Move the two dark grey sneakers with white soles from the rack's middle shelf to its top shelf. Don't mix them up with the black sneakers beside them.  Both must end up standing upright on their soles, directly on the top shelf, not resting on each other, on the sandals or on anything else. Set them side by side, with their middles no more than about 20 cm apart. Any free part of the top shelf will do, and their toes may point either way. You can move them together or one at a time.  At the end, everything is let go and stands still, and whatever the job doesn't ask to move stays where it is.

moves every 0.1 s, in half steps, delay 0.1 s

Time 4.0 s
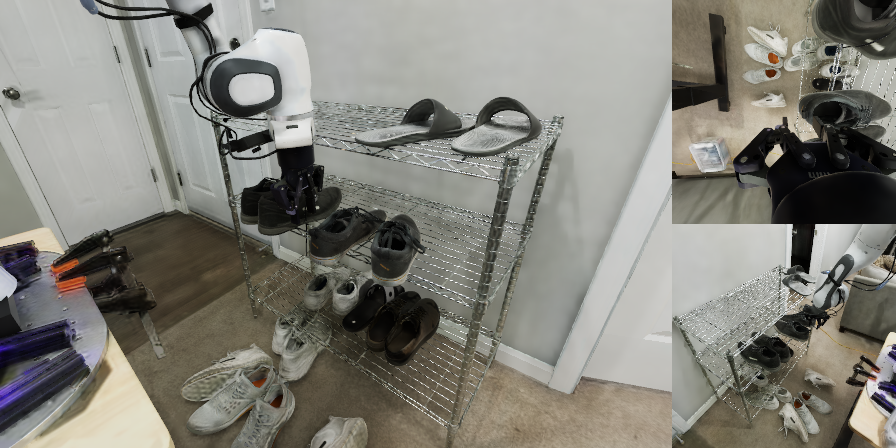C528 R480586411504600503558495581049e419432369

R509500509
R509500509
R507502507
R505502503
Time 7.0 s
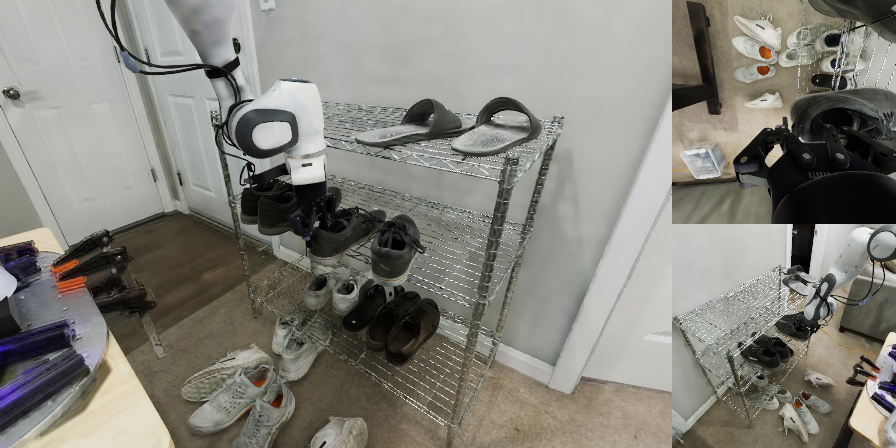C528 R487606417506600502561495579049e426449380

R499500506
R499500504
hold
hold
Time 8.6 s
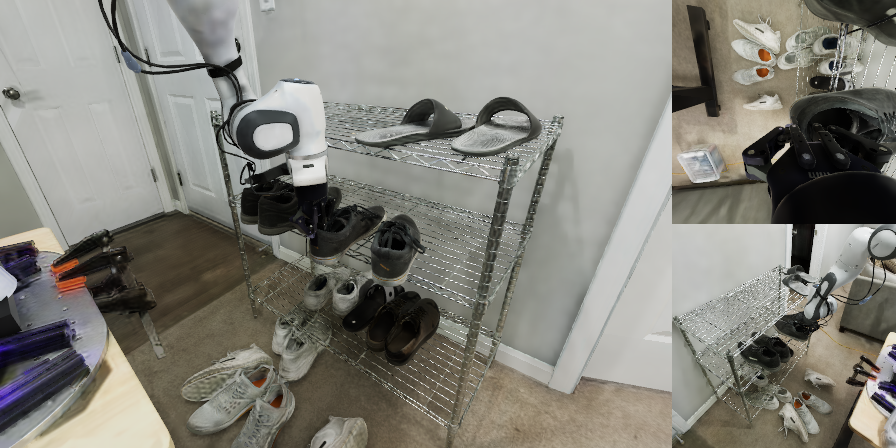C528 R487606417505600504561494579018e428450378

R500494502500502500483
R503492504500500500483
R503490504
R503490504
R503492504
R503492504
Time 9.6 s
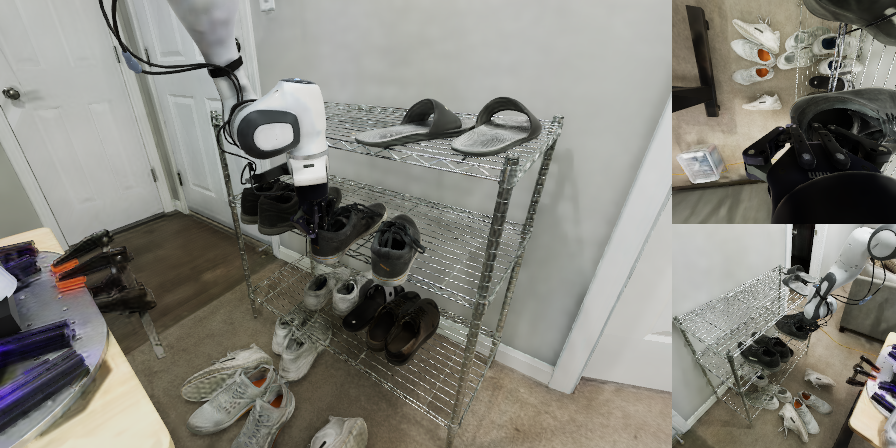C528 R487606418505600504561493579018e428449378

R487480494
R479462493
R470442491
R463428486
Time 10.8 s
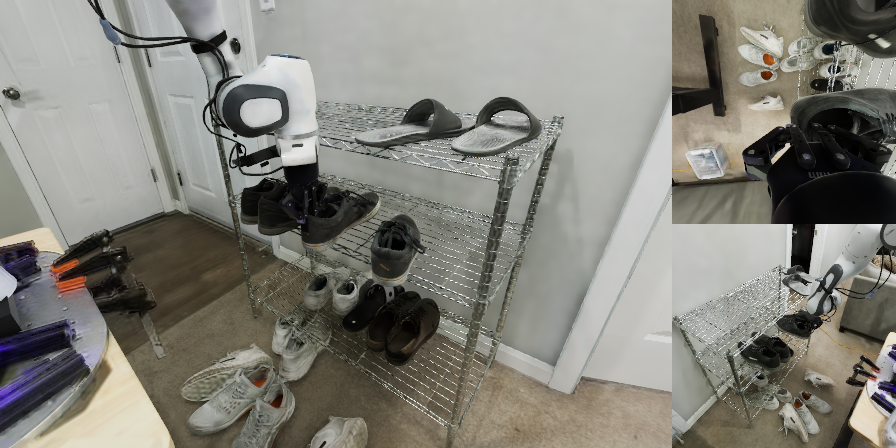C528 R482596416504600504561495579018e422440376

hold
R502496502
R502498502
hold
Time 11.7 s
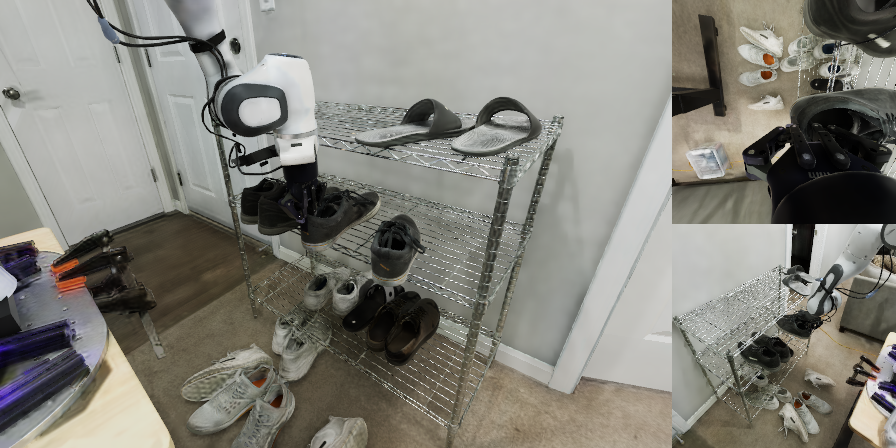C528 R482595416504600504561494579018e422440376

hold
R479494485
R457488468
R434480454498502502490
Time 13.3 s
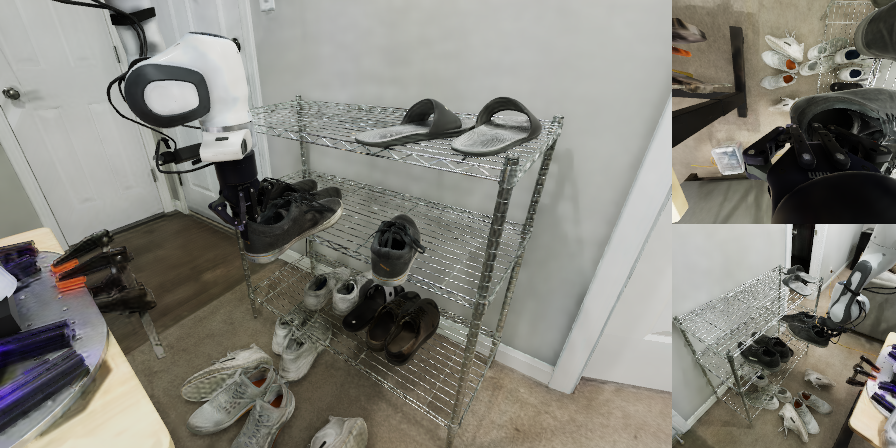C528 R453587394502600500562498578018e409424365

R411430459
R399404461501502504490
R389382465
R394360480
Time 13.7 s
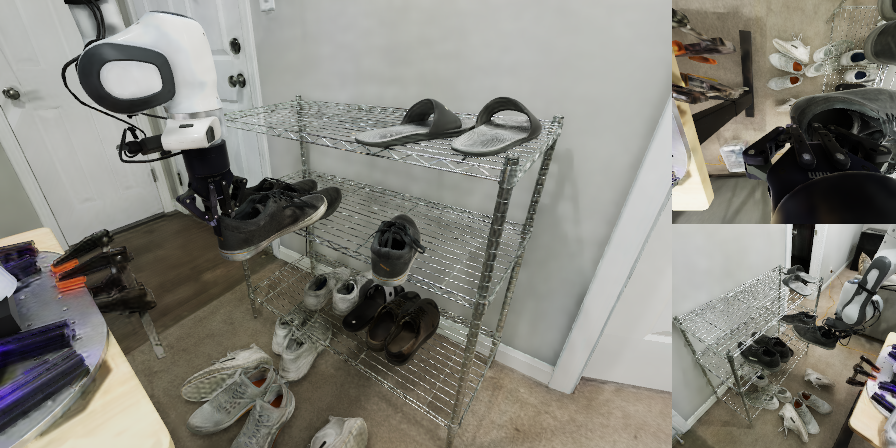C528 R440578387502600498562500578018e398415353

R401344491505502505490e386440239
R434376494505504503490
R454368505506504501490
R465364512
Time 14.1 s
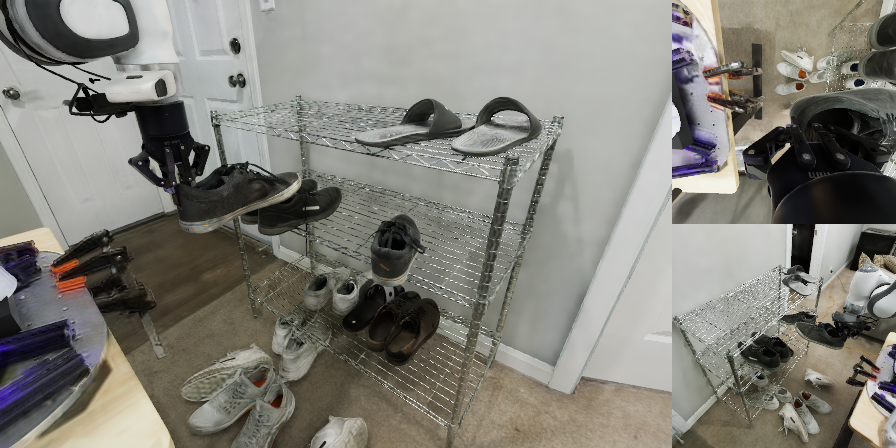C528 R428563387500600499563501578018e386408330

R471350523
R475338532
R488334551
R496334565
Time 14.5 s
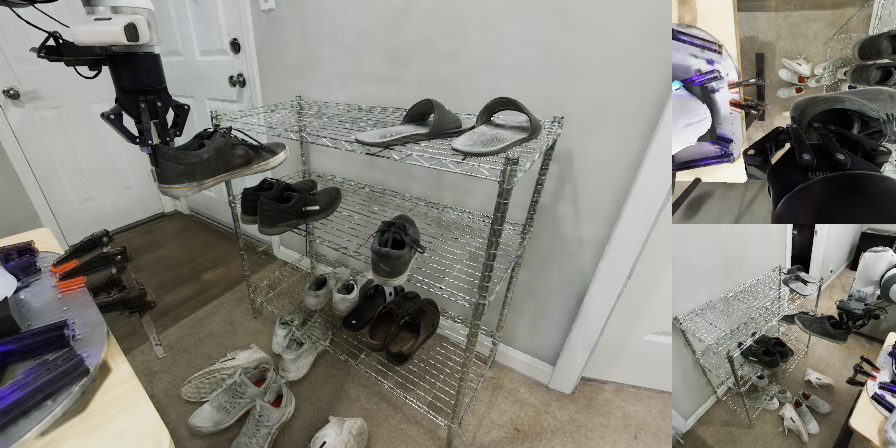C528 R422544390499600500563501578018e376409308

R516352589
R531372608
R546412612494502501490
R556446611492502501490
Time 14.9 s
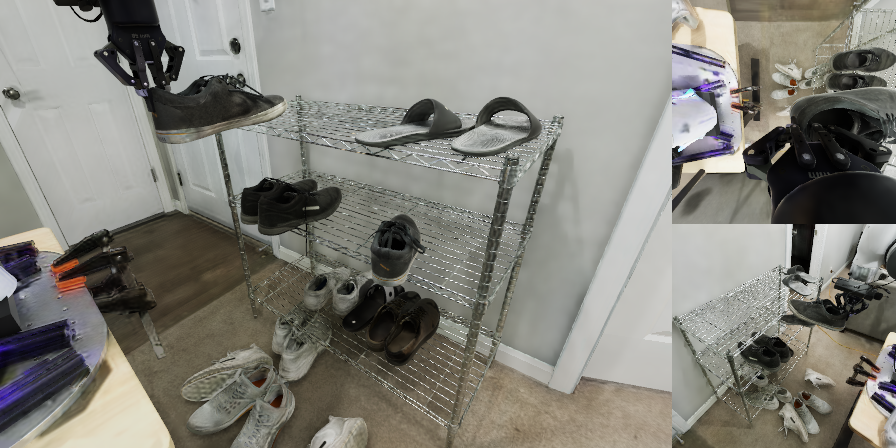C528 R423524401501600504563496578018e373412300

R561472606490502502490
R549488581488502504490
R554496583490502504490
R556498588492500503490
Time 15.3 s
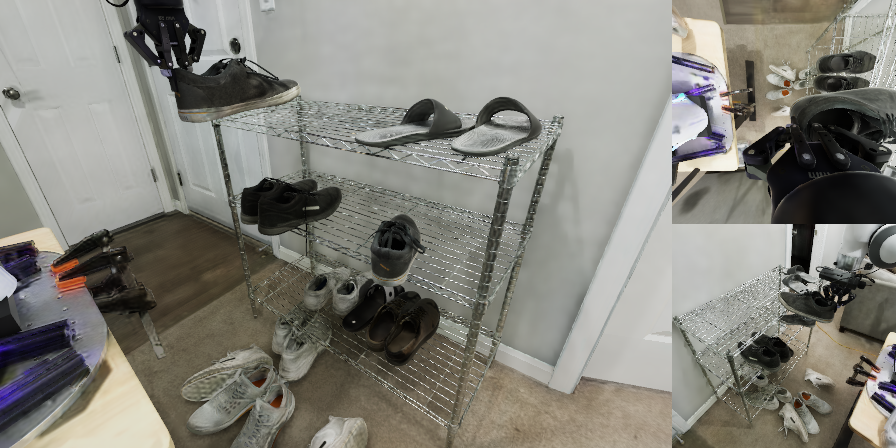C528 R429519412501600504564496577018e378409311

R566498595494498503490
R556496582494498503490
R560500586496496503490
R563502591496496503490
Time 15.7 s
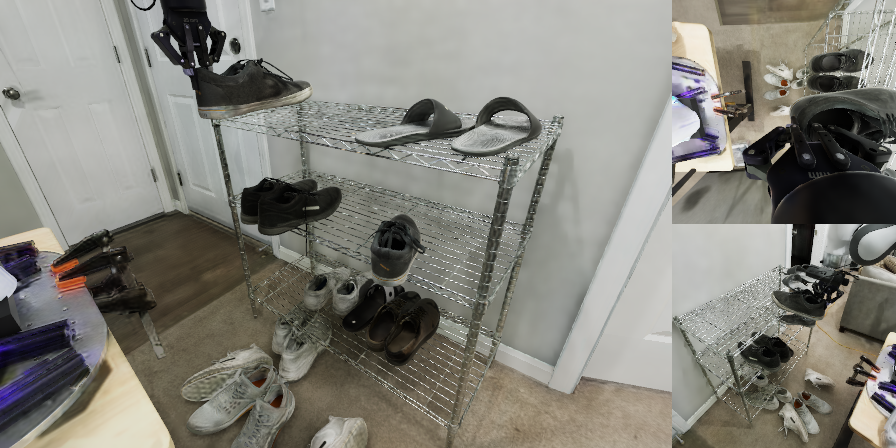C528 R435520422501600502566498576018e382407323

R568502599496494503490
R560500584496494503490
R560502588496494503490
R563504589496496503490
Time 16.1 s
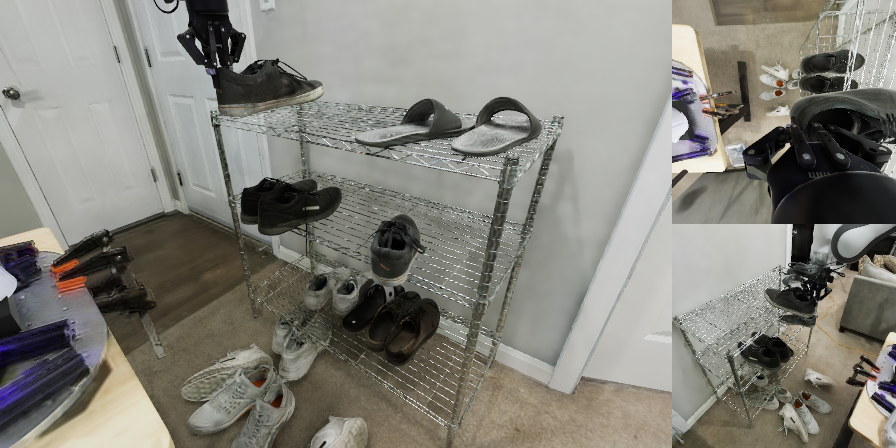C528 R442520431501600502566498576018e385408335

R566504597496496503490
R555502580496494503490
R558504582495494505490
R560504586495494505490
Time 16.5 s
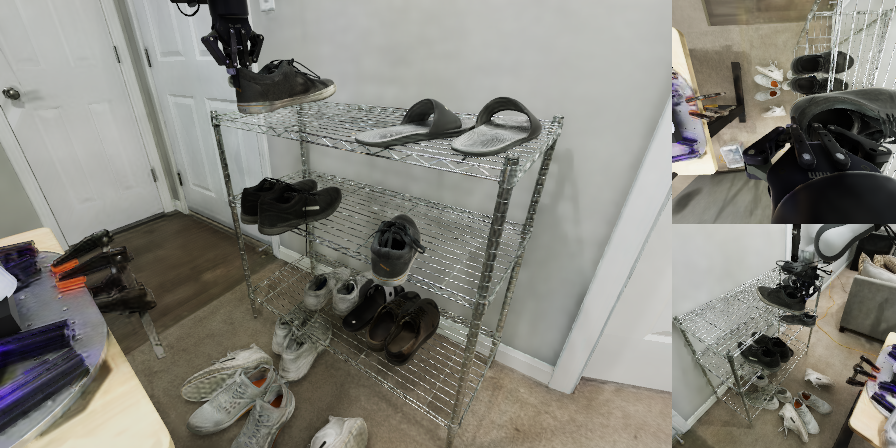C528 R449521442502600502566497575018e389410346

R565504593497494505490
R557504578496494503490
R559508580495494505490
R561508581495494505490
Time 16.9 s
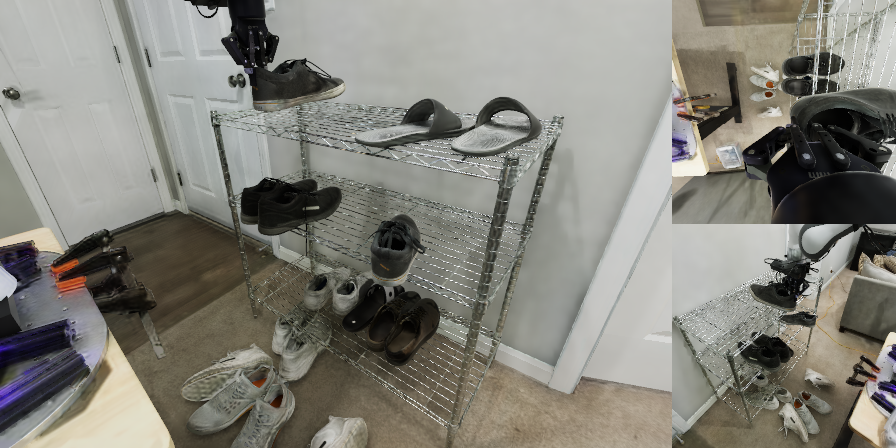C528 R456522452502600502566497575018e393414357

R567508591497496505490
R559508578497496505490
R557516578497494505490
R555520576497494505490
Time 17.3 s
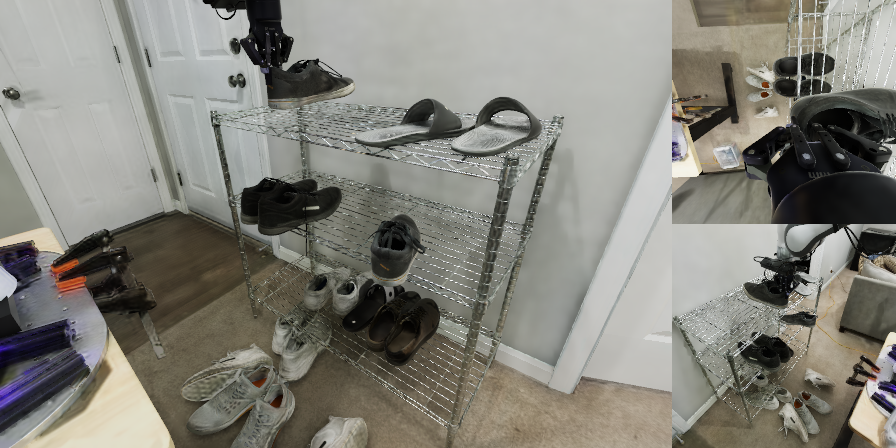C528 R463522461502600502566497575018e396419365

R553522577497494505490
R543520564497494507490
R532528550497494507490
R524534539497494507490
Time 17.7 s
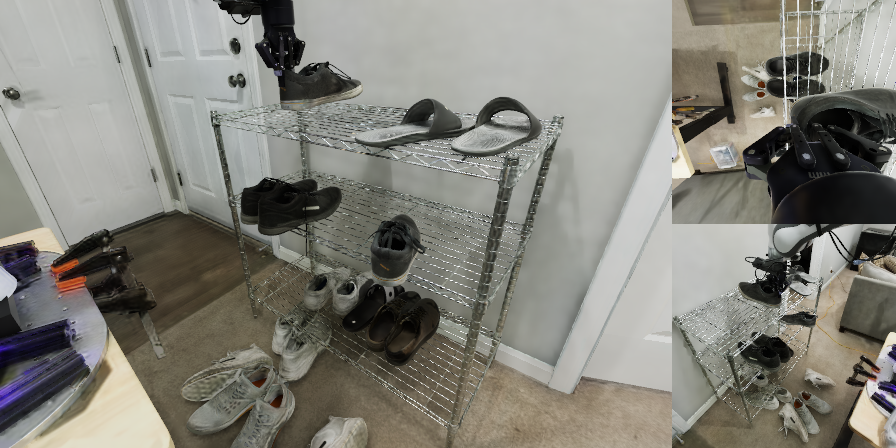C528 R469524468502600502566497575018e399425373

R519536529497494507490
R514534526499494506490
R512528524499494506490
R510524523501494506490
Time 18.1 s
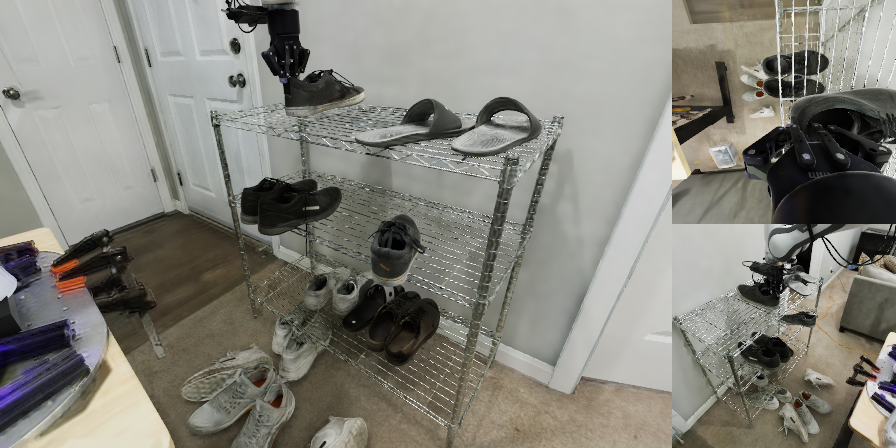C528 R471529471502600500566498575018e401428377

R509524521501494506490
R507524519501494506490
R509526519503494506490
R509522521503494506490
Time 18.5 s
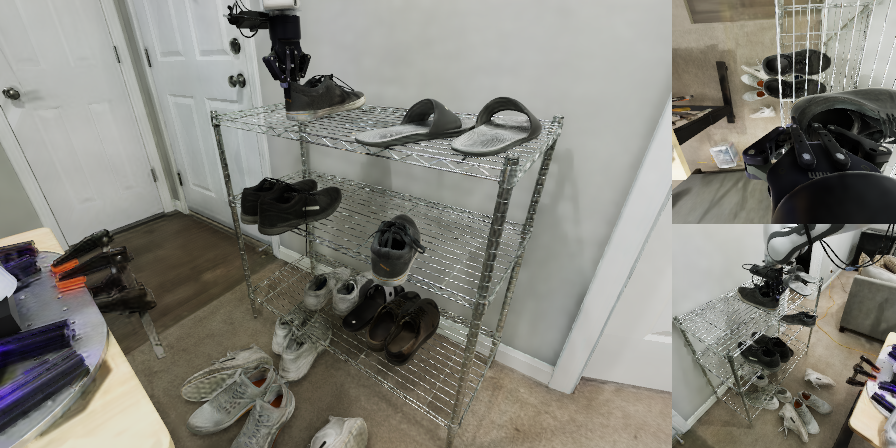C528 R470531471502600499566500575018e402430378

R509516521503494504490
R509512521503494504490
R509508521503494504490
R509508521503494504490
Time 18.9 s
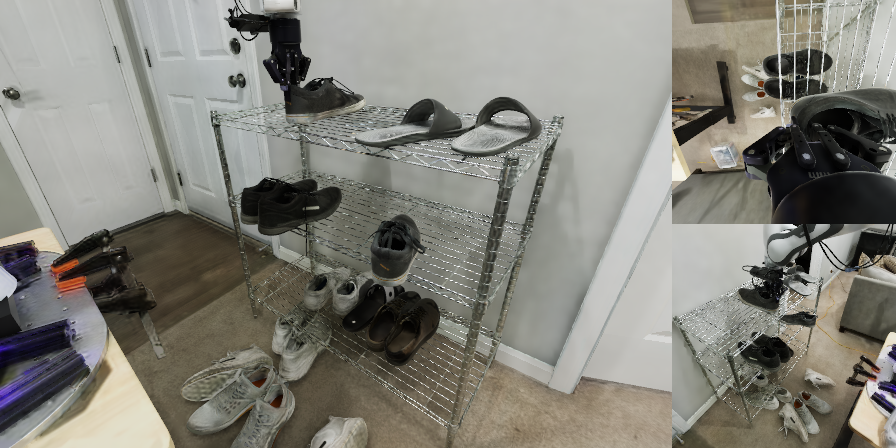C528 R470532471501600499566500575018e402430379

R509508521503494504490
R509508517503494504490
R508508511
R503504506
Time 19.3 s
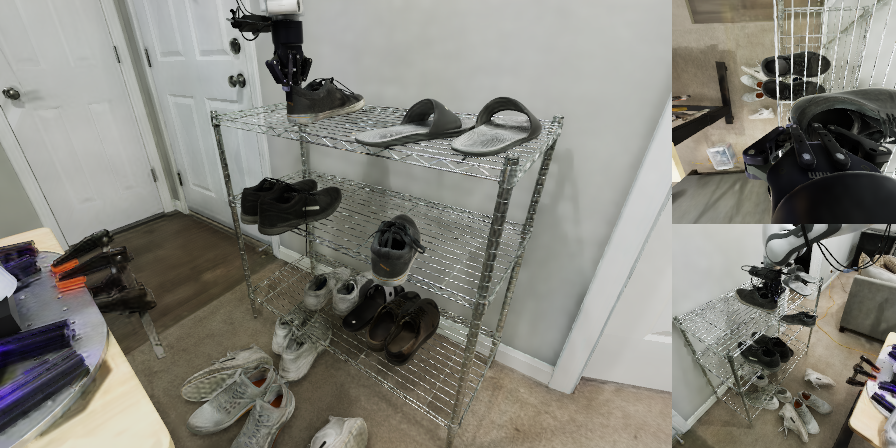C528 R471533473500600500564500577018e403432379

hold
R496496499
R495496497
R495496495
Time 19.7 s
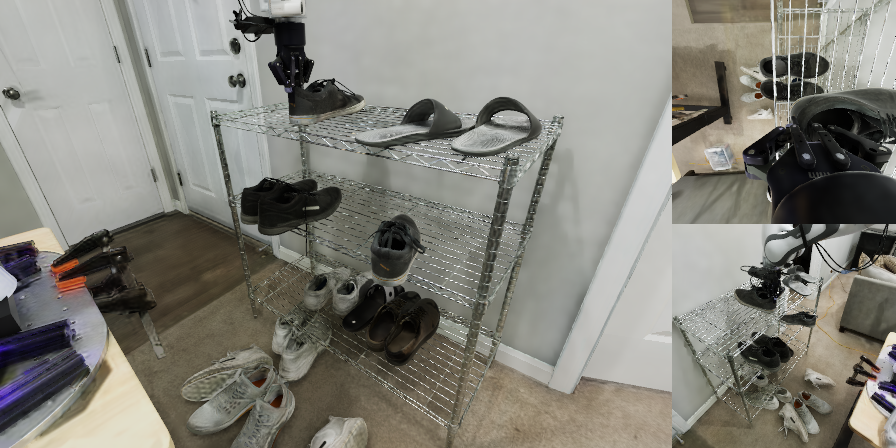C528 R472534474500600501564499577018e404433380

R495498495
R497498494
R497498496
R497498496
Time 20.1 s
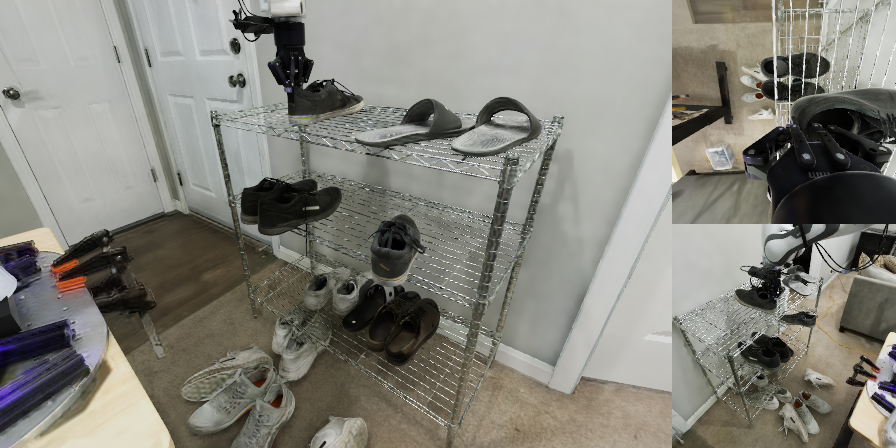C528 R472534474499600501563500577018e404433380

R497498496
R500498498
R500498498500502500531
R500498498500502500531
R500498498500502500531
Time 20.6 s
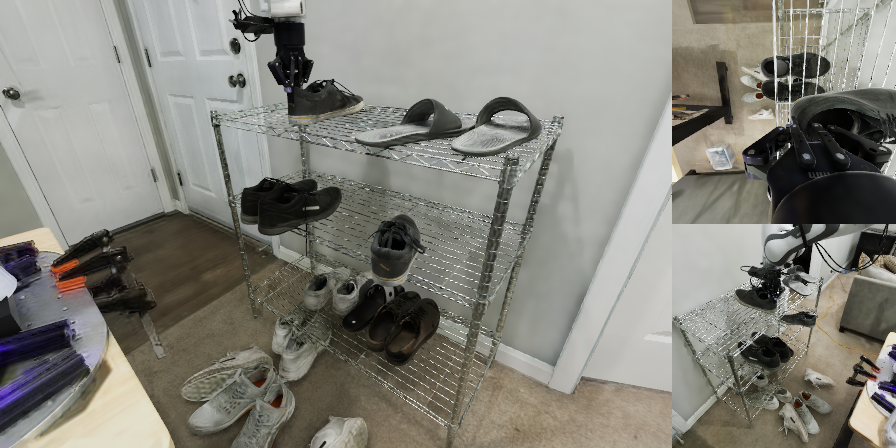C528 R472533474500600501563500577028e404433380

R497502494500502500521
R497510492498502500512
R496514490
R496514490
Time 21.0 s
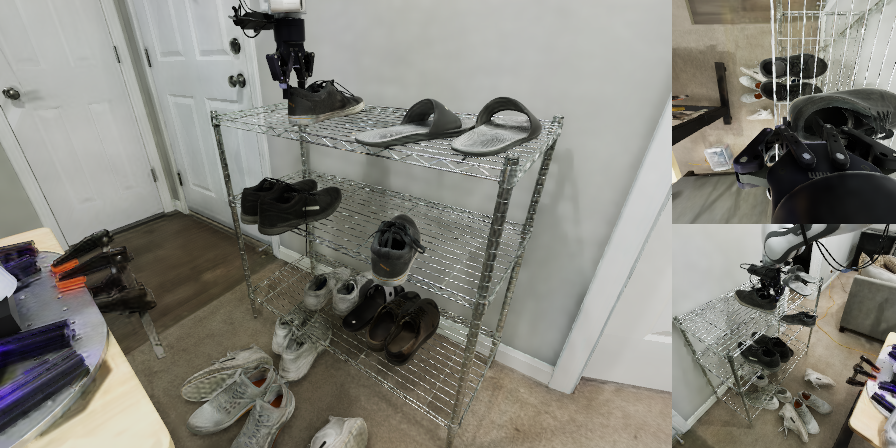C528 R472532474500600502563499577049e404432380

R497510494
R499506496
hold
hold
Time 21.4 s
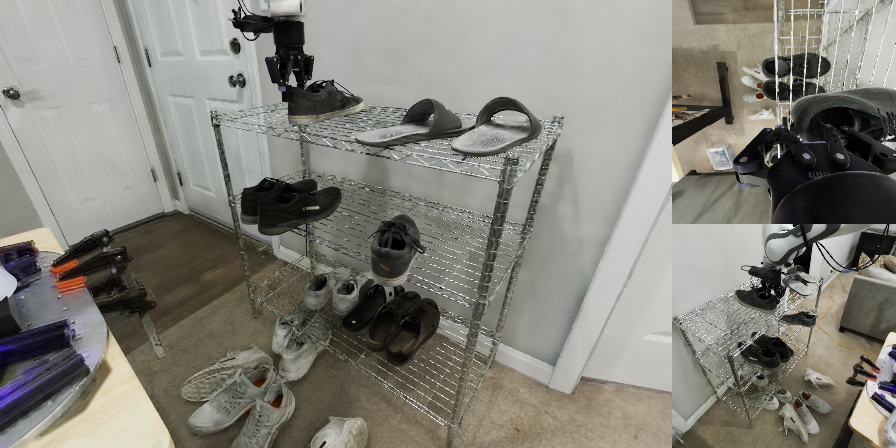C528 R471533473499600500564500577049e404432380

hold
hold
hold
hold
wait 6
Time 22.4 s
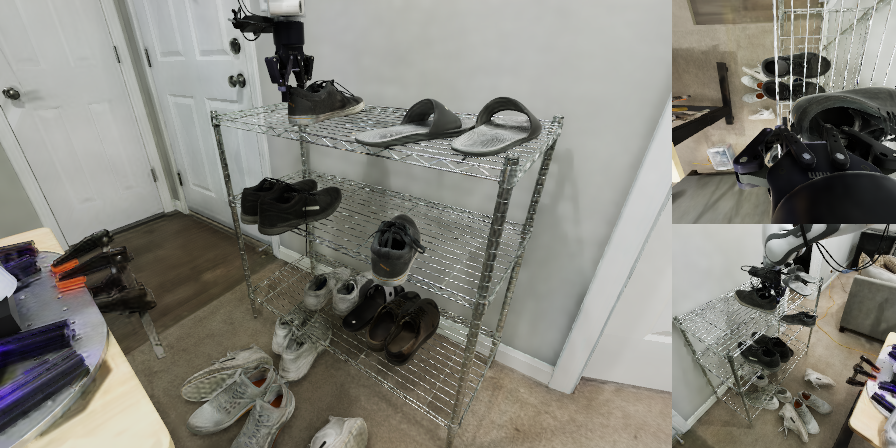C528 R471533473499600500564500577049e404432379

R502472502
R502446502
R500406490
R498376476
R497396444496496501500
R499426417496492499500
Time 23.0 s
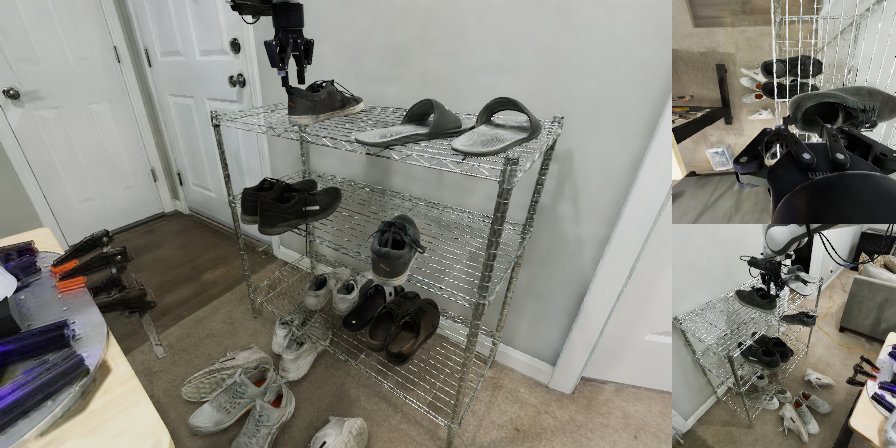C528 R472522473500600503565498576049e402429376

R498462395495488497500
R492490410493488497500
R492502408495486497500
R494506408497486496500
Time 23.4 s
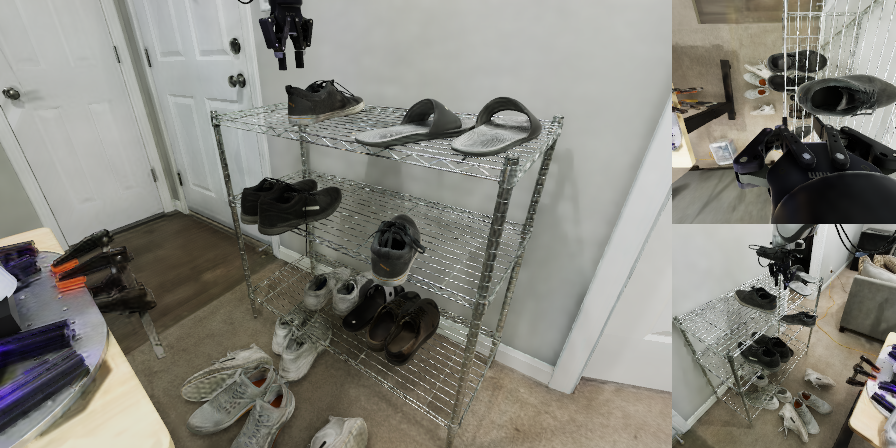C528 R473515462501600502564498577049e400422368

R496506397499484494500
R497502415499486496500
R498504413501486496500
R502506409501484494500
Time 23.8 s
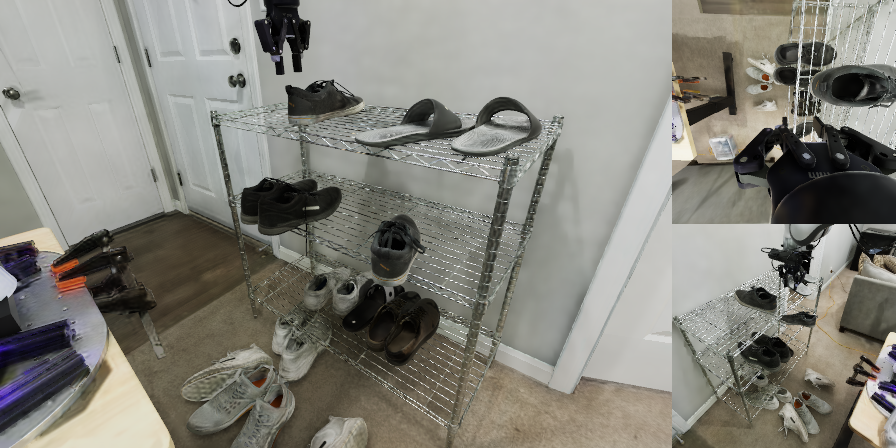C528 R473516450502600502561497579049e397417360

R506512400501484494500
R505508418499486494500
R508512420499486494500
R512518419501484494500
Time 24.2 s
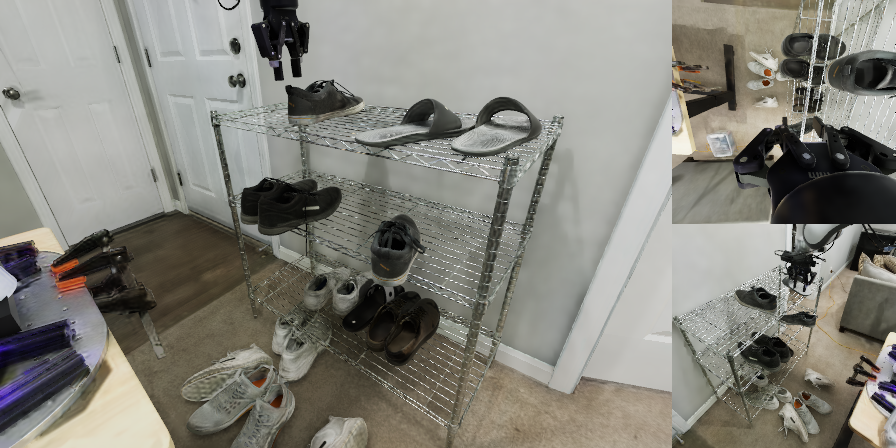C528 R474518439504600502558496581049e396414353

R518526410501482494500
R515520427499486494500
R519524426499486494500
R523528429501484494500
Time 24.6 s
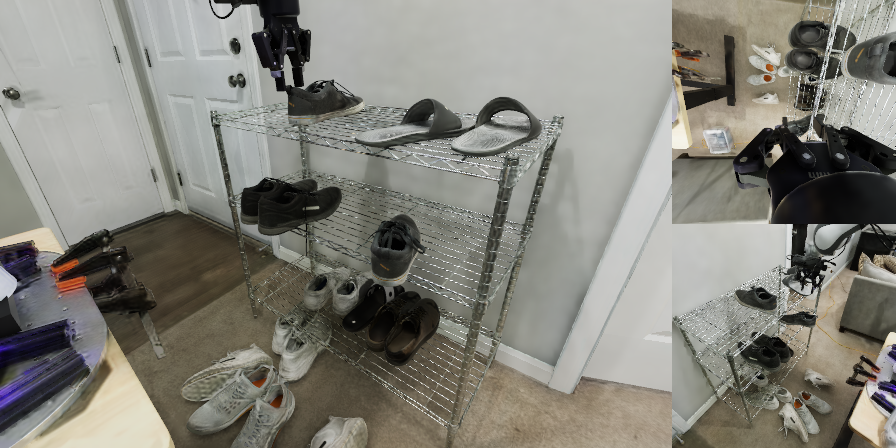C528 R477523428505600503555495583049e395412348

R528538423501482492500
R525528437499484494500
R527534439499484494500
R531538442499484494500
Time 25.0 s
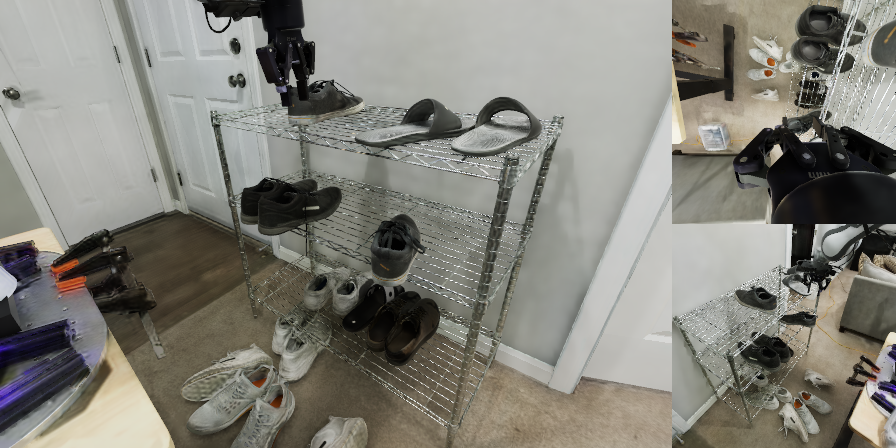C528 R480528419507600504552493585049e395411345

R538548435499484492500
R530538449499486494500
R537546452499486494500
R541552455499486494500
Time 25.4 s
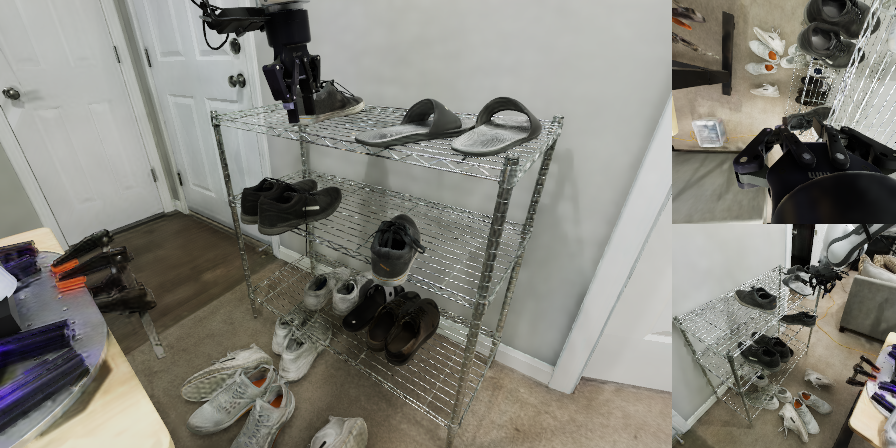C528 R484535410510599505547491588049e396411345

R549564452499486494500
R539554463500488498500
R543558463500488498500
R545560463499486496500
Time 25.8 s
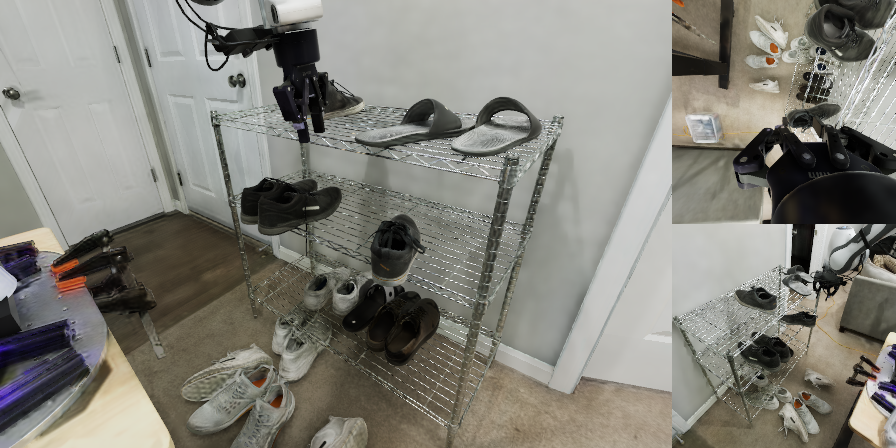C528 R489542404512599505544490589049e399412347

R552566455499486496500
R541554465499488496500
R543558463499488496500
R545560463499486496500
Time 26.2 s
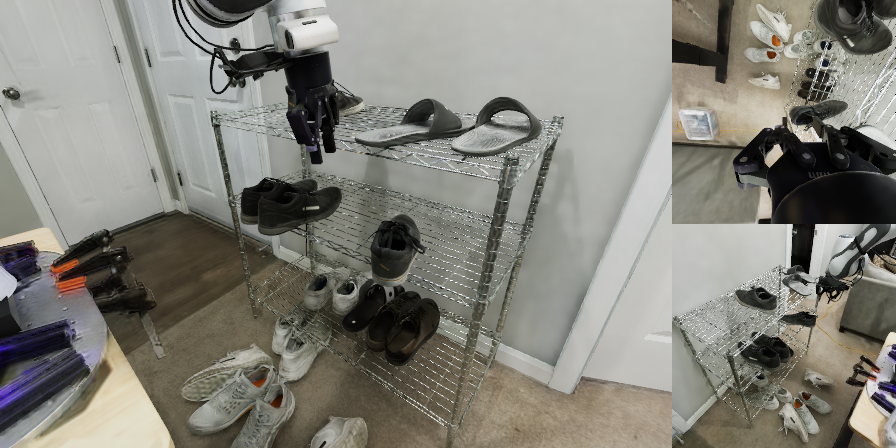C528 R494550397513599505541490591049e403415351

R548568458499486496500
R538556470500488498500
R540562471500488498500
R545566475502486498500
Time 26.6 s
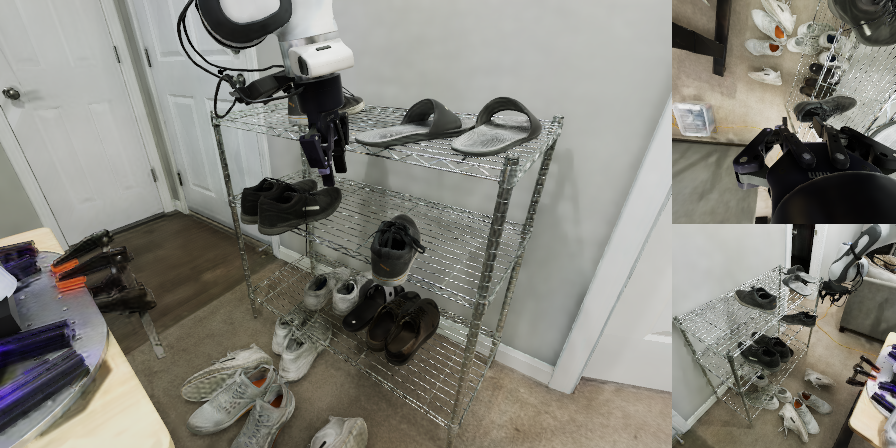C528 R499558390515599505538489592049e409418354

R552574473501484496500
R546560481502486498500
R549570488500488498500
R548574498502490498500
